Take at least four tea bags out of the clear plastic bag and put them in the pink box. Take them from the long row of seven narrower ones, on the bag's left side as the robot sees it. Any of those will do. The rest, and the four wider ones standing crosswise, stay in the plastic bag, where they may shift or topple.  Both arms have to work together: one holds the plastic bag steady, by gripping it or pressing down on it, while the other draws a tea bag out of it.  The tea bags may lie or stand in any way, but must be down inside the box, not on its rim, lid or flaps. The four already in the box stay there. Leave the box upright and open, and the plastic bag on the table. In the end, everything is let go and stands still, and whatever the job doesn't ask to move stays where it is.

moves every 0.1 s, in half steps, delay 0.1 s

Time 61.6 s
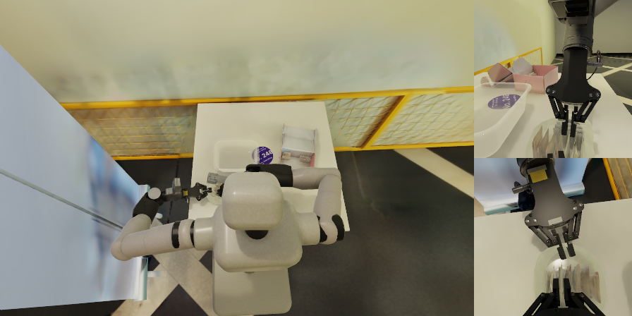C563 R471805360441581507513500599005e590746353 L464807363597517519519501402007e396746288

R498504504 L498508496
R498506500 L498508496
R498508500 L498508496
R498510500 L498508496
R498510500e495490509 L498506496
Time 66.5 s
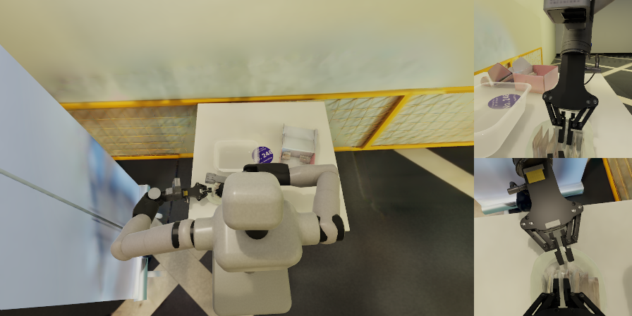C563 R469806360442581508513500599005e587744355 L463807363597517519519501402007e396746288

L498508496
L498508496
L500508496
L500508496
L498506496
L498506496
R500502500 L500508496
R500504500 L500508496
R500506500 L498508496
R500506500 L498506496
R500506500 L500506496
R500506498 L500508496
R500508498 L498508496
R500508500 L498508496
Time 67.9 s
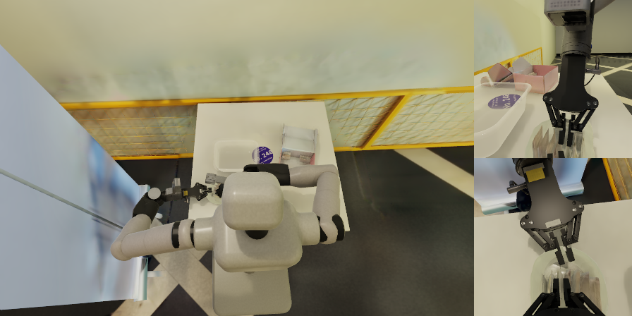C563 R469807360442581508513500599005e587744355 L464807363597517519519501402007e396746288

R498508500 L500508496
R498508500 L500506496
R496508498e495492507 L498506496
R496510498e495494507 L498508496
R496506502 L500508496
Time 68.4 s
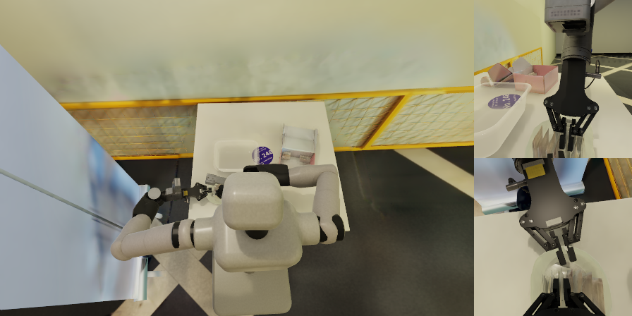C563 R468809360442581507513500599005e587744355 L464807363597517519519501402007e396746288

R498504502 L500508496
L498508496
L498508496
L500506496
L500506496
L498508496
L498508496
L498508496
R500498500500500500495 L500508496
R500498500500500500495 L500506496
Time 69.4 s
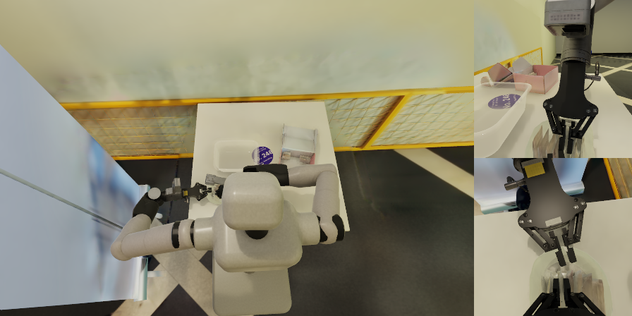C563 R468810360442581507513500599004e586744356 L463807363597517519520501402007e396746288

R502474500 L498506496
R504450500 L498508496
R504418504 L500508496
R506400503 L500508496
R532396518502516502498 L498508496
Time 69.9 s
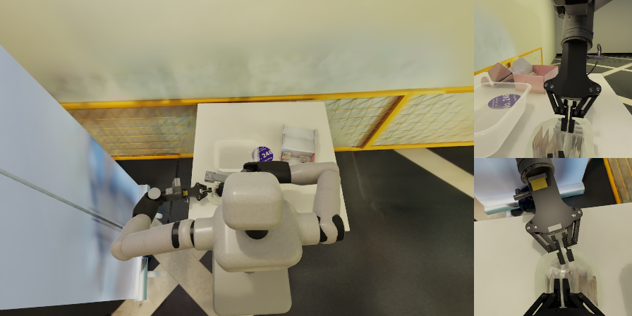C563 R470796360442581507513501599003e590740356 L464807363597517519520501402007e396746288

R560402533502532502498e552468494 L498508496
R581420537500538502498e569456490 L500506496
R590426548506538499498 L500506496
R596430547504538500498 L498508496
R594430543502538502498 L498508496
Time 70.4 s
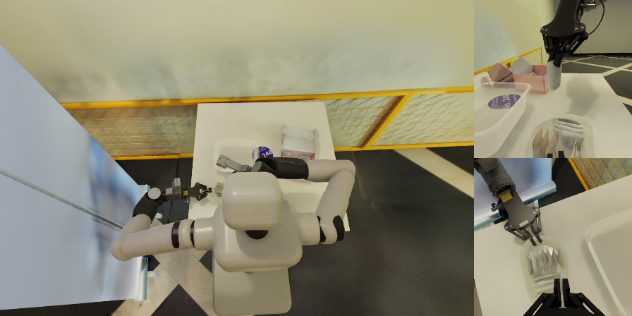C563 R489776369447581525544501590002e601733354 L464807363597517519519501402007e396746288

R556458530502522502498e545456485 L498508496
R518484514504506500498e516474498 L500508496
R504498504 L500508496
L498506496
L498506496
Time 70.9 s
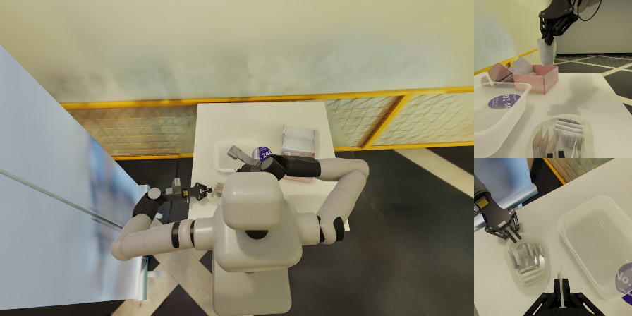C563 R496770373450581531553499585003e609727351 L463807363597517519520501402007e396746288

L500508496
L500508496
L498508496
L498508496
R511504509498504502498e509502493 L500506496
R538516534496518502498e531502474 L500506496
R580532565494536503498e555502451 L498508496
R623546588494550503498e576498427 L498508496
R662556596494558503498e586488407 L498508496
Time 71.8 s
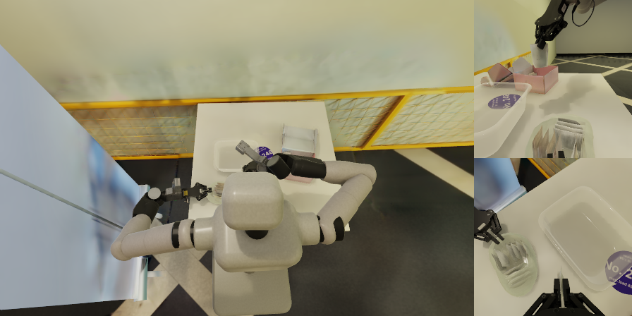C563 R507774381454580537565503576003e616727345 L464807363597517519520501402007e396746288

R685558587496560498498e583478398 L500508496
R698554571500558496498e570470397 L500508496
R687544550503550494498e557466403 L498506496
R657532530503538492498e539468423 L498508496
R598518515502522496498e522478451 L500508496
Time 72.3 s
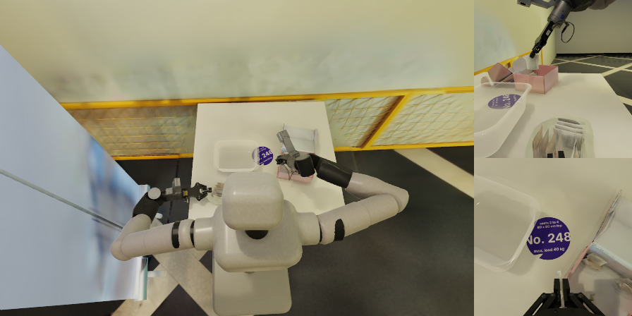C563 R550786399477581554593501538003e633721323 L463807363597517519520501402007e396746288

R543508507500510498498e510490479 L500506496
R512502503 L500506496
L498508496
L498508496
L498508496
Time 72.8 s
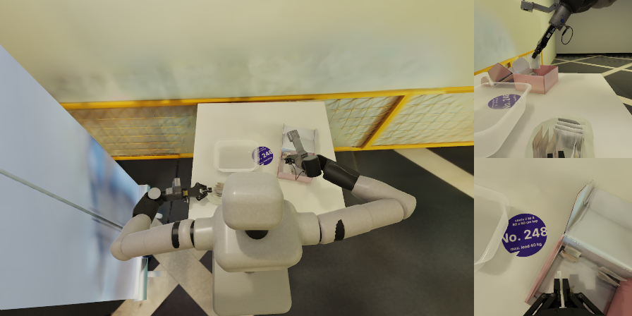C563 R559787401482581556595500531003e635720318 L463807363597517519520501402007e396746288

L500508496
L500508496
L498508496
L498506496
R500528504e496506504 L500506496
R501588508e490522517 L500508496
R500640500498498500498e483534526 L498508496
R498628486496496498498e484530522 L498508496
R500566484e493514511 L498508496
R499518492 L500508496
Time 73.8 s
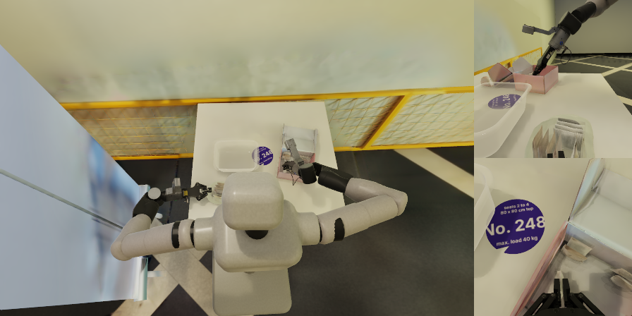C563 R559809401481581556595499533003e633724322 L463807363597517519520501402007e396746288

L500506496
L498506496
L498508496
L498508496
L498508496
L500508496
L500506496
R500498500500500500514 L500506496
R500498500500500500509 L498508496
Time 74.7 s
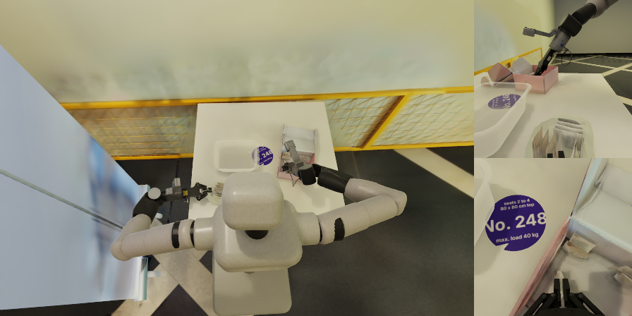C563 R559809401481581556595499533003e633724322 L464807363597517519519501402007e396746288

R500470500500500500506 L498508496
R498440500 L498508496
R464416502496484504500 L500508496
R431408498493470507500 L500508496
R411410500495464509500 L500506496
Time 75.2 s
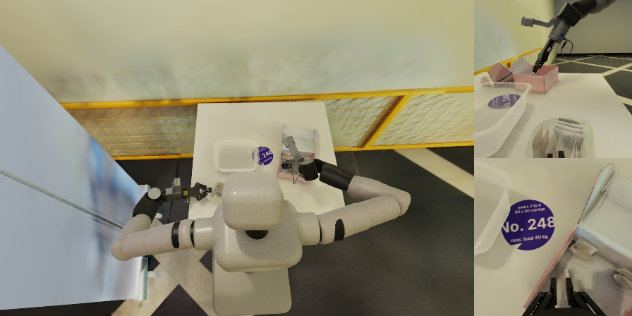C563 R553796399474583549591503542011e633721322 L463807363597517519520501402007e396746288

R399420498495464511500 L498506496
R437454499497480506500 L498508496
R479480507502494502500 L498508496
L500508496
L500508496
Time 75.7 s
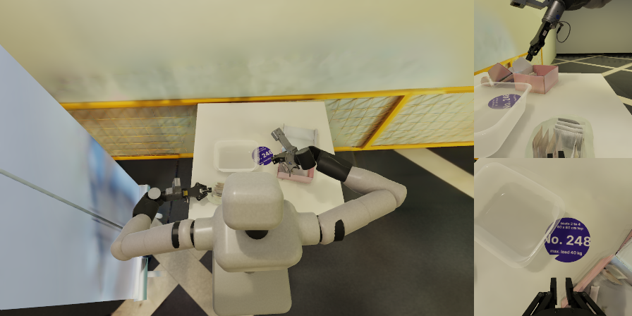C563 R540786399463583543583508556011e630721328 L463807363597517519520501402007e396746288

L498506496
L500506496
L500508496
L498508496
R488504497498496500500e495504509 L498508496
R453512493496486504500e483512526 L498508496
R406524485493474511500e468522550 L500508496
R367536467489462513500e448532569 L500506496
R341540448488454516500e429538581 L500506496
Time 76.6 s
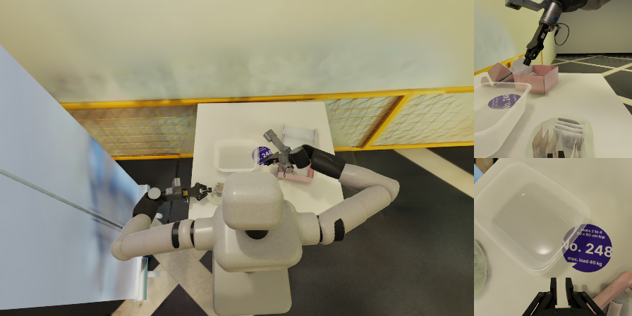C563 R523790396451581532571515569011e623724336 L464807363597517519519501402007e396746288

R328542428486446514500e413538583 L498508496
R330542409485442512500e399538580 L497508494
R343538398487444510500e394532571 L497508494
R365534393487448508500e396526559 L500508496
R392528400490454503500e404520544 L500508496
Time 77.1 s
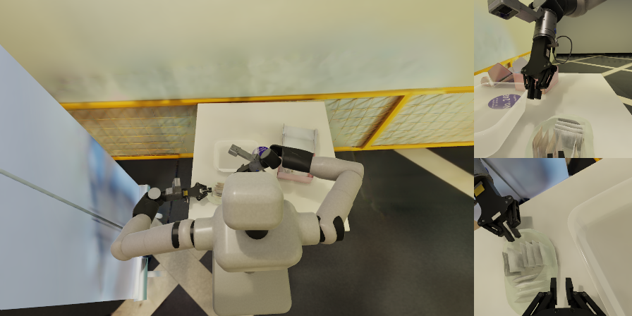C563 R483800373436577494528531591011e603732353 L464807363597517519520501402007e396746288

R422520421494466501500e423514529 L498508496
R453512447496478500500e452508516 L498508496
R484506480498492500500e481502506 L500508496
R498504498 L500506496
L500506496
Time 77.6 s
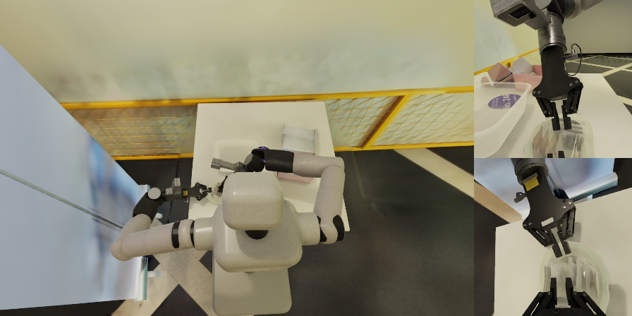C563 R472803362438576481512534593011e590735359 L464807363597517519519501402007e396746288

L498508496
L498508496
L498508496
L499508494
L500506496
L500506496
R494504501 L498508496
R490506501 L498508496
R490508501 L498508496
R492510499 L499508494
R494512499 L500506496
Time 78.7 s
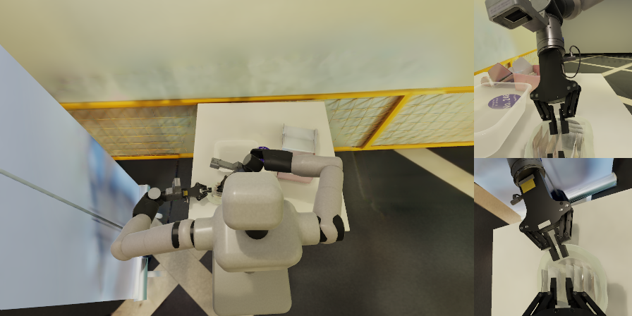C563 R471804363438576481513534593011e589735359 L463807363597517519520501402007e396746288

R498510496 L500506496
R500510498 L497508494
R498510496 L497508494
R498510496 L498508496
R498508496 L498508496
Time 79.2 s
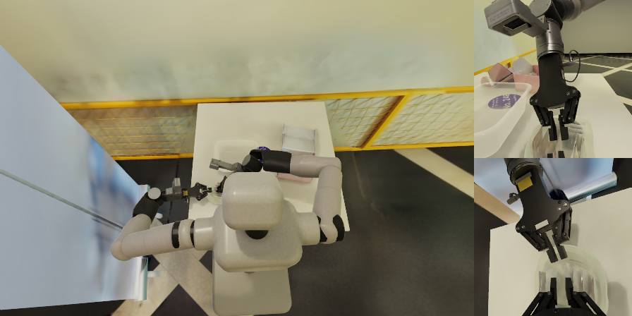C563 R470806363438576481513534593011e588736359 L464807363597517519520501402007e396746288

R500508498508498499500 L500508496
R500510496518498496500 L500506496
R497508490522500497500 L498506496
R497504488514498498500 L498508496
R497504488514498498500 L500508496
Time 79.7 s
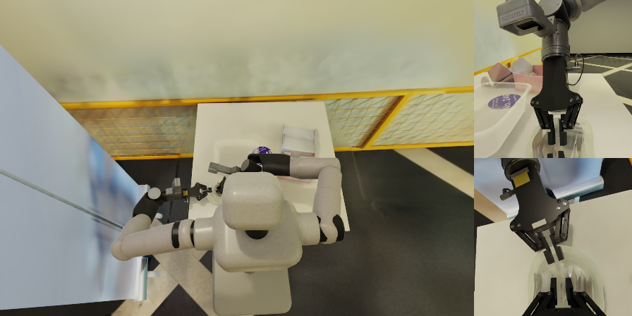C563 R469808362439579490513522597011e587737359 L464807363597517519520501402007e396746288

R498506496520500498500 L500508496
R494506487520498498500 L499508494
R495508489520498496500 L497506494
R495508491520498496500 L500506496
R497506490514498498500 L500508496
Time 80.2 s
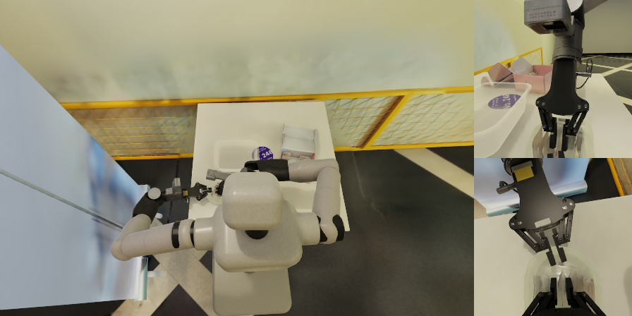C563 R469809363441581505514504599011e586738359 L464807363597517519520501402007e396746288

R499504490 L498508496
R499502494 L498508496
L500508496
L500506496
L500506496
L500508496
L498508496
L498508496
L500508496
R500498500500500500489 L500506496
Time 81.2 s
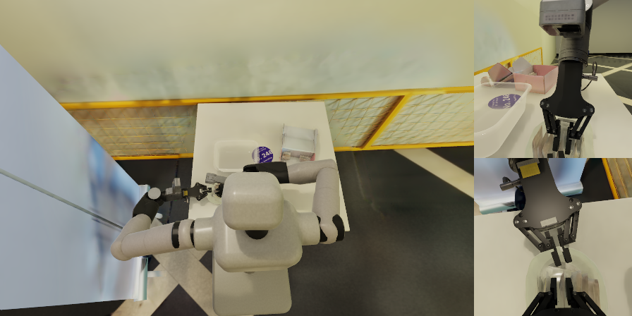C563 R468810362442581508513500599011e586739358 L463807363597517519520501402007e396746288

R500498500500500500489 L498506496
R502474500 L498508496
R504452502 L498508496
R505418505 L500508496
R507400505 L500506496
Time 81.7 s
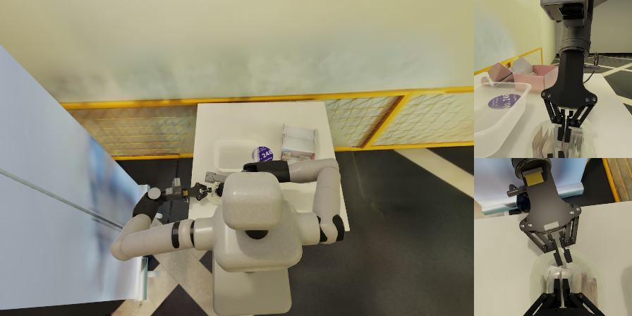C563 R469804361442581507513501599002e587738359 L463807363597517519520501402007e396746288

R526390517502516502499 L500506496
R550392528502532502499 L500508496
R568404532502536502499e555464491 L498508496
R574412533500536502499e560442493 L498508496
R550446530504522500499 L498508496
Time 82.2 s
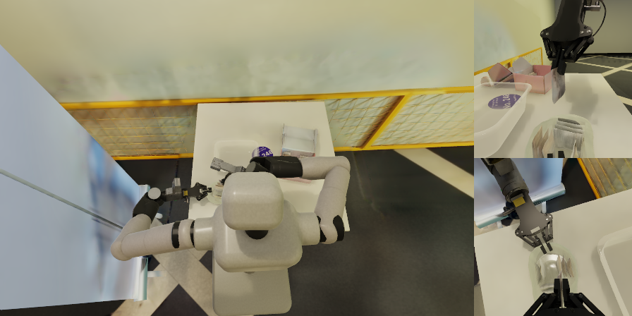C563 R480779365445581519534502594002e595732358 L464807363597517519520501402007e396746288

R516478516504506500498 L500506496
L500506496
L500508496
L498508496
L498508496
L498508496
L500506496
R507502507500504500498e507500495 L500506496
R530510529498512502498e528500485 L500508496
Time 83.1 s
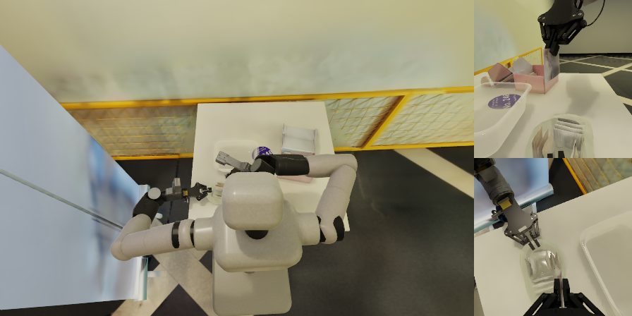C563 R484774369447581524541500591003e602727356 L464807363597517519520501402007e396746288

R563520557496526502498e555496469 L498508496
R600532581494538501498e575494453 L497508494
R630538591494544499498e585490436 L497508494
R658540596496550498498e591484421 L500506496
R678538592498554498498e592476409 L498506496
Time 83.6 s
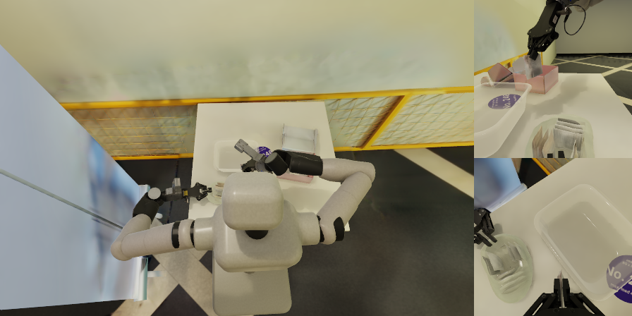C563 R510781388455581537567504574003e617724344 L464807363597517519520501402007e396746288

R692536578500554498498e585470399 L498508496
R695530562502552498498e572468397 L498508496
R687524544502546496498e559466400 L498508496
R660516527502538496498e542470414 L500506496
R627510515504530496498e528474432 L500506496
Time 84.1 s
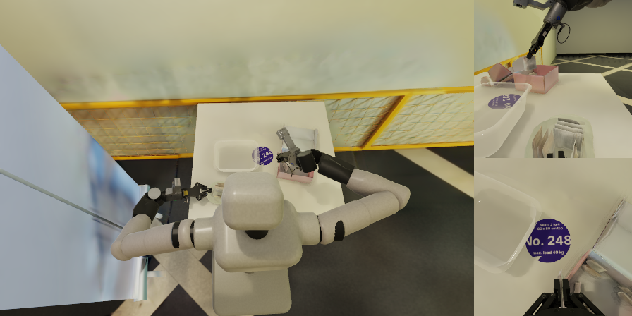C563 R555787403475581553592502540003e633718323 L464807363597517519520501402007e396746288

R577506505502518496498e515484458 L500508496
R532504498500506498498e506494483 L498508496
R506500499 L498508496
L498508496
L500506496
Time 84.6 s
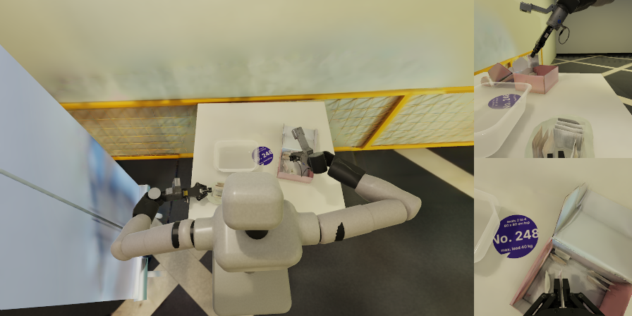C563 R565787404481581556594500533003e636716316 L464807363597517519520501402007e396746288

L500506496
L498508496
L498508496
L498508496
L499506494
R500528504e497508506 L499506494
R501588506500502502498e490524521 L498508496
R502640496e483540530 L498508496
R500630482496500498498e485538526 L498506496
R500568482e491520513 L500506496
R499518492 L500506496
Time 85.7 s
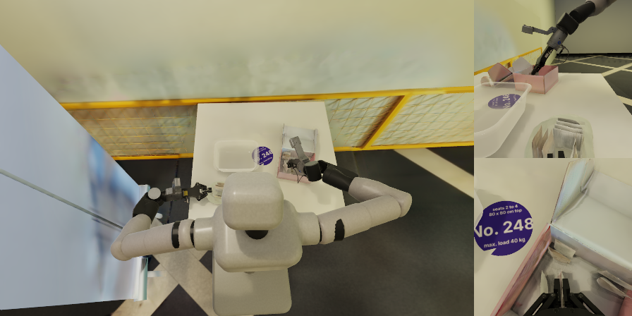C563 R565809404481581556595500533003e634721320 L464807363597517519520501402007e396746288

L498506496
L498508496
L498508496
L498506496
L498506496
L500506496
L500506496
R500500502500500500514 L498506496
R500498502500500500509 L498508496
R500470500500500500506 L498506496
